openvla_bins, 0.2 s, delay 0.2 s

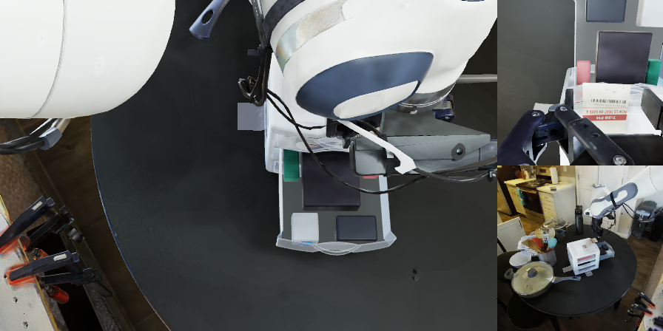R 157 -32 771, 1 34 94, -100 1 0, 68. Camera 916, 0 -34 -94

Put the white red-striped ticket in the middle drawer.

128 128 131 128 128 128 194
